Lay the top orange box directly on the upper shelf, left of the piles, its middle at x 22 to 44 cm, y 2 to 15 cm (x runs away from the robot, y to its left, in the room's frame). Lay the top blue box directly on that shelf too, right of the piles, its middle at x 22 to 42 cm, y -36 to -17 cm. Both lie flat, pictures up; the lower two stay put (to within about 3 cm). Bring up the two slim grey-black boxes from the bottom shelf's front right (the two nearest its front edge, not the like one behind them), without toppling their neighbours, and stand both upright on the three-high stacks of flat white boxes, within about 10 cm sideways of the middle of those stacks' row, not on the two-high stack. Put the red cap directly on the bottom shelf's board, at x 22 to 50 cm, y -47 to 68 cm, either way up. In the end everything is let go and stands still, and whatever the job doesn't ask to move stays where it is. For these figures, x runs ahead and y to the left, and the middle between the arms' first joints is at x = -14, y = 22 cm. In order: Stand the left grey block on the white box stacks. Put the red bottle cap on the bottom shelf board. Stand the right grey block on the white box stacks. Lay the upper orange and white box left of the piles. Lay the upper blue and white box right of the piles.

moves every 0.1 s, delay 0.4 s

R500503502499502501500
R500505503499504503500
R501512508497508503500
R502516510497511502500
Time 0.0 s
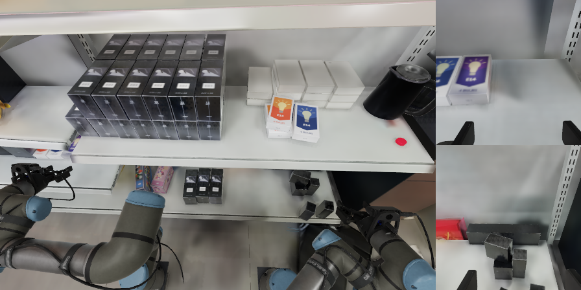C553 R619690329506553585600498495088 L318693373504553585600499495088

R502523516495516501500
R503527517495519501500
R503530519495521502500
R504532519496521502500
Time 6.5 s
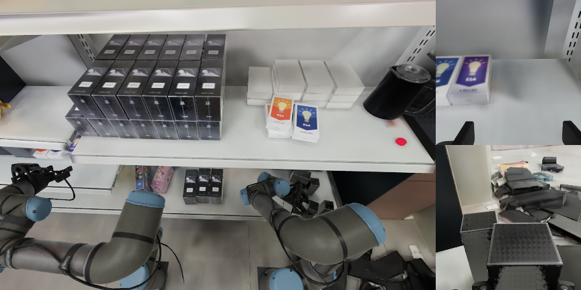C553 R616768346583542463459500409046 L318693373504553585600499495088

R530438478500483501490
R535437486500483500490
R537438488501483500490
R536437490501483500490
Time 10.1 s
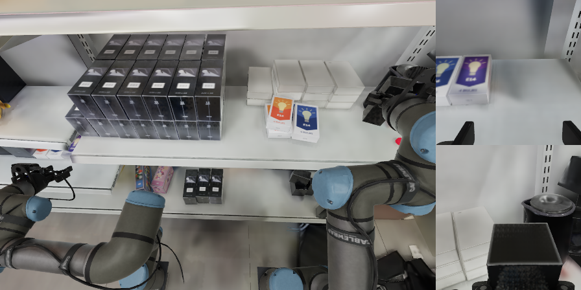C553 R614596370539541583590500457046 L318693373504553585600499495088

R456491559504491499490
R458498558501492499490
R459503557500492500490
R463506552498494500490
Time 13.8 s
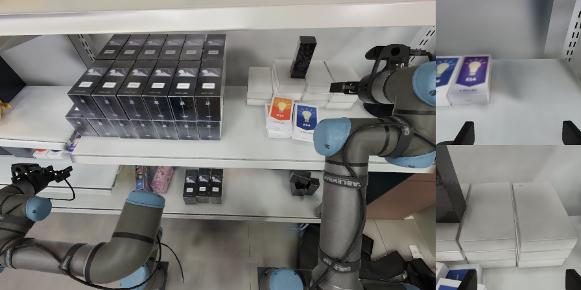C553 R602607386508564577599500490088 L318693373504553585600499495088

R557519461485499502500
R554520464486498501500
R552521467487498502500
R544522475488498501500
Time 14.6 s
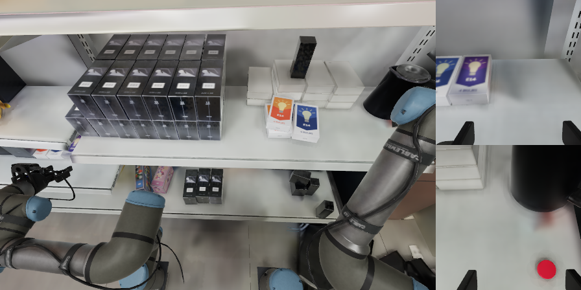C553 R642620359503587550600500494088 L318693373504553585600499495088

R503510503
R501505502
hold
hold
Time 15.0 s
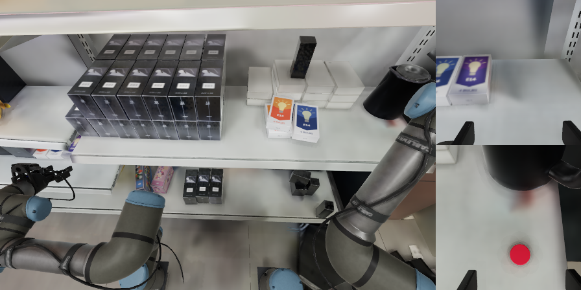C553 R651629356502591541600500495088 L318693373504553585600499495088

hold
R500503501500500501464
R500506503500500500464
R500515507500500500466
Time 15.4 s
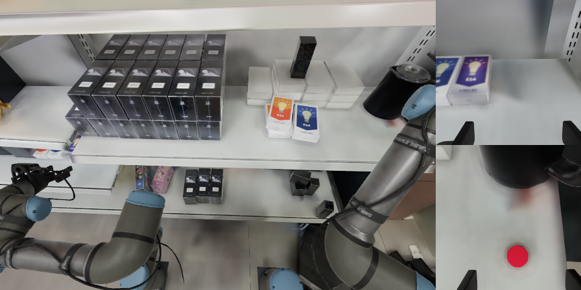C553 R652631357502591541600500495088 L318693373504553585600499495088

R500522510500500500483
R500524511
R500521510
R500513507
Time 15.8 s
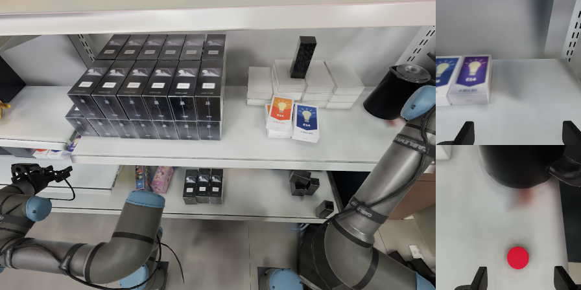C553 R652632358502591541600500495062 L318693373504553585600499495088

R500508504
R500503502500500500460
R500502501500500500460
R499501501500500500460
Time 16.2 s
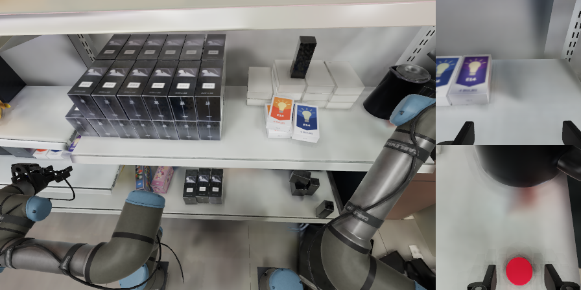C553 R652640361502591541600500495052 L318693373504553585600499495088

R499501500500500500466
R499500500500500500473
R500500500500500500473
R500493498500500500473
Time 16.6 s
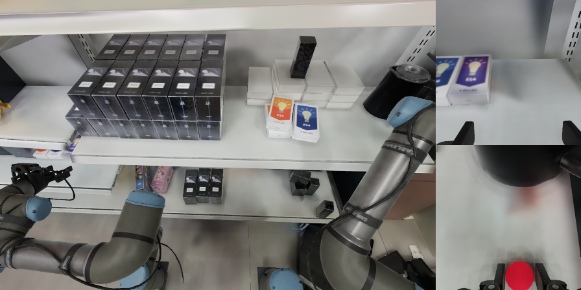C553 R652641362502591541600500495031 L318693373504553585600499495088

R500488496
R500483493
R500483493
R501489495
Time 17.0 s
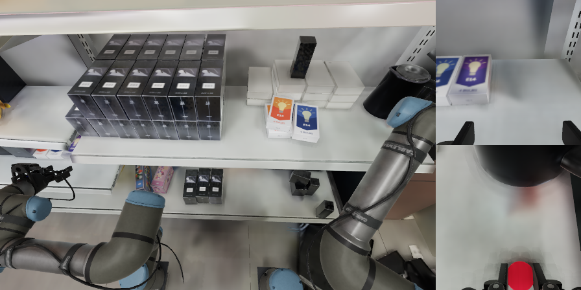C553 R652641362502591541600500495028 L318693373504553585600499495088

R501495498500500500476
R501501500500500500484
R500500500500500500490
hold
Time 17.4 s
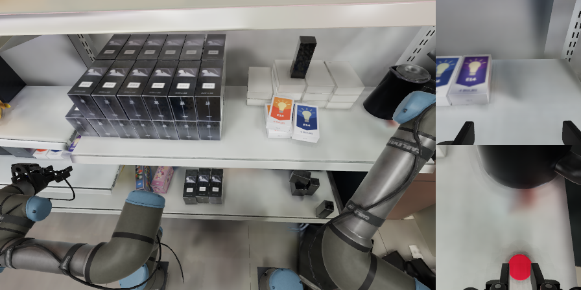C553 R651635360502591541600500495021 L318693373504553585600499495088

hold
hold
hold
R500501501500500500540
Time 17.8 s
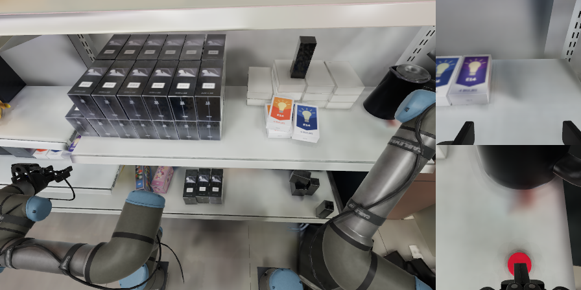C553 R652635360502591541600500495000 L318693373504553585600499495088

R500502501500500500540
R500503502500500500540
R500504502500500500537
R500506503500500500525
R500509503500500500512
R500510504
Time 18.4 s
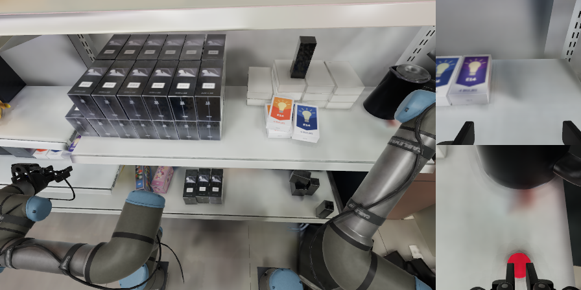C553 R652636360502591541600500495021 L318693373504553585600499495088

R500510504
R500508504
R499506503
R499504502500500500460
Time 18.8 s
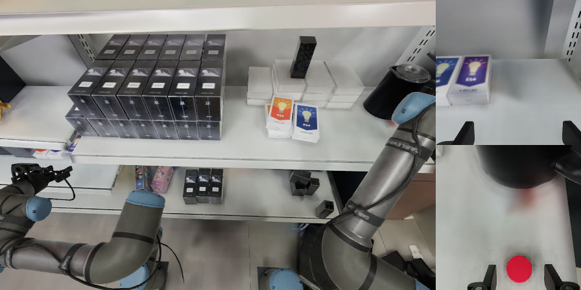C553 R652638361502591541600500495052 L318693373504553585600499495088

R499503501500500500460
R500501501500500500460
R500501501500500500466
R500500501500500500473
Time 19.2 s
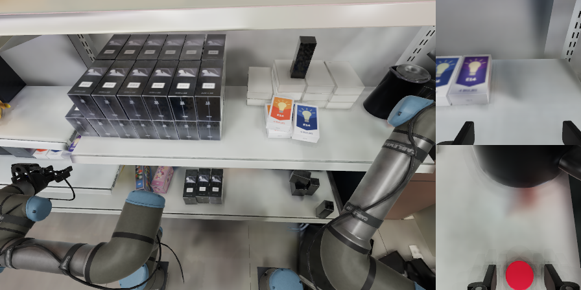C553 R652641362502591541600500495051 L318693373504553585600499495088

R499500500500500500473
R499493498500500500473
R499487495
R500482494
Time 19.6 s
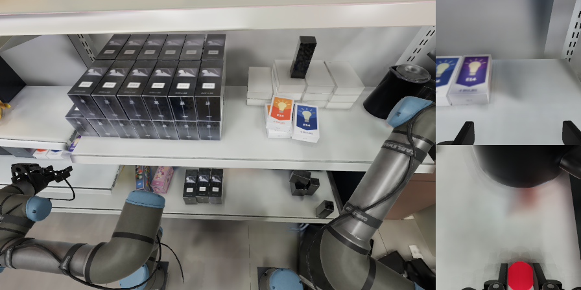C553 R652641362502591541600500495028 L318693373504553585600499495088

R500483493
R500489496
R500496498
hold
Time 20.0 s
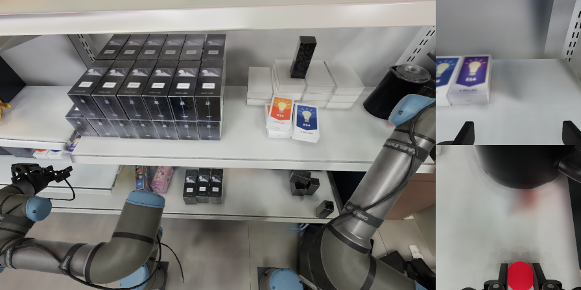C553 R652639361502591541600500495028 L318693373504553585600499495088

hold
hold
hold
R499499494
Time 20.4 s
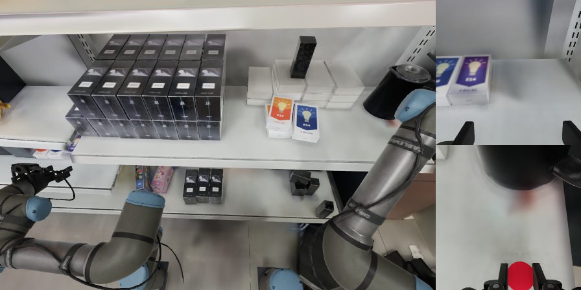C553 R652635360502591541600500495028 L318693373504553585600499495088

R498497488
R494494471501500500490
R491492460502500500490
R487494444504500500490
R485496437504499499490
R485507440504499499490
R486514448503499499490
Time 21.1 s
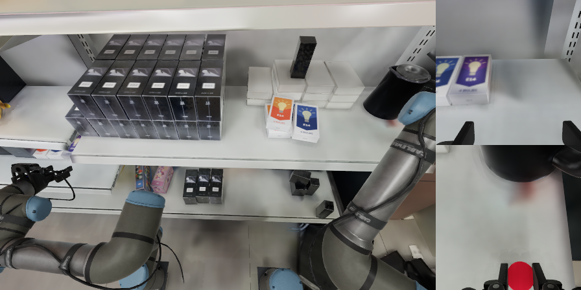C553 R651634354502591541600500495028 L318693373504553585600499495088

R488531466503499500490
R489540476503499500490
R489558491503499500490
R489567496504499500490
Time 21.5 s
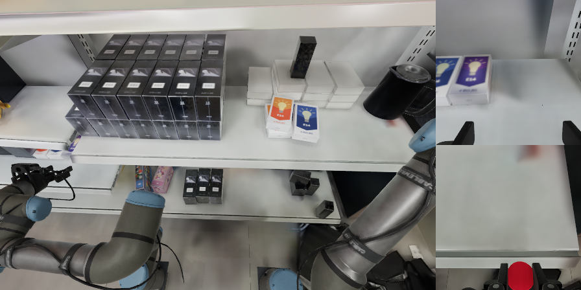C553 R646634333502589545600500496028 L318693373504553585600499495088

R488574500504499500490
R487573501504499500490
R487573501503499500490
R486574502503499500490
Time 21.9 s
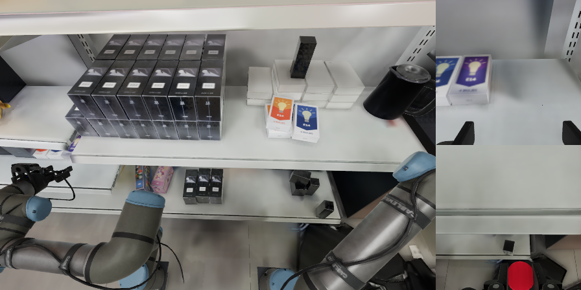C553 R642650325501587549600500497028 L318693373504553585600499495088

R485573504
R484573507502500500490
R483571514
R481570520499500500490
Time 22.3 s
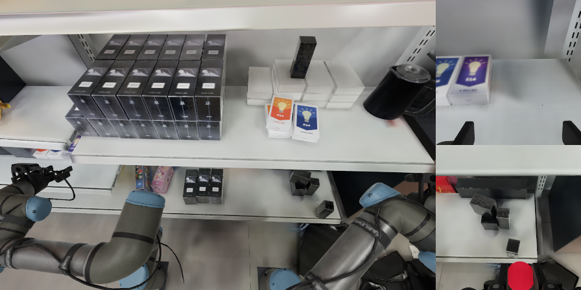C553 R638677325501585553600500498028 L318693373504553585600499495088

R480567526497500500490
R479567528496500500490
R479566528496500500490
R478567529496500501490
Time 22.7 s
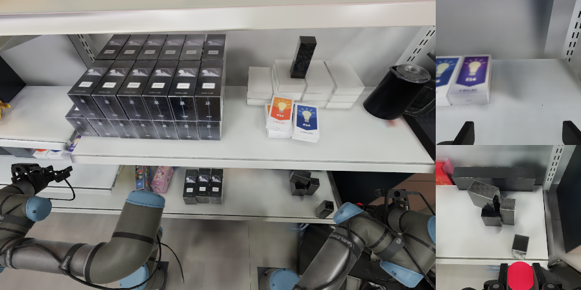C553 R632704328501584555600500499028 L318693373504553585600499495088

R477566529496501501490
R477567530496501501490
R475565529496501500490
R475565529495501500490
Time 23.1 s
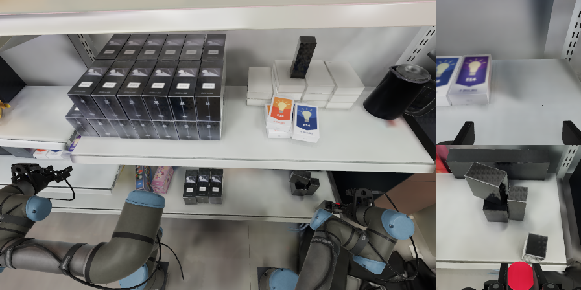C553 R625728338501586551600500499028 L318693373504553585600499495088

R472564529496501500490
R472565529496501500490
R474563525497501500490
R477561523496501500490
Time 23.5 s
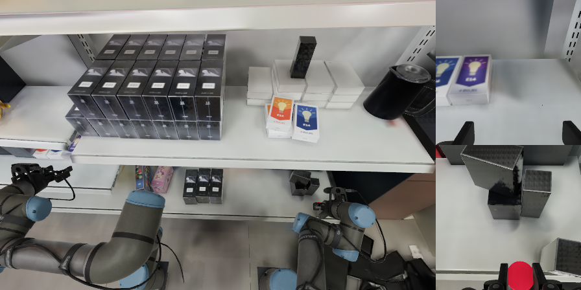C553 R616752348501588547600500498028 L318693373504553585600499495088

R483554516
R487549513
R493539505
R496533503
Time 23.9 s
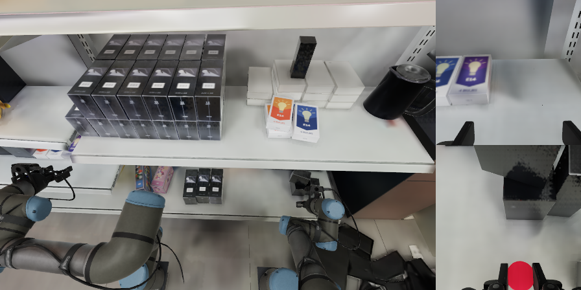C553 R606774358502590543600500496028 L318693373504553585600499495088

R499520500
R500514500
R500505500
R500503500
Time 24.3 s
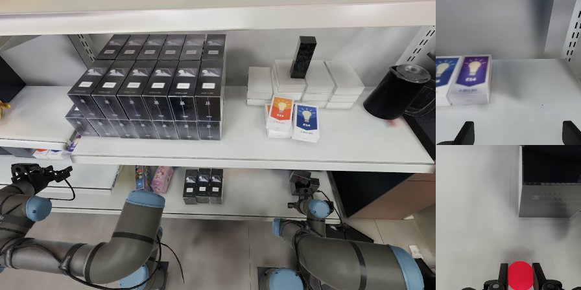C553 R602791362502591541600500496028 L318693373504553585600499495088

hold
hold
R500500500500501500540
R500500500500501500540
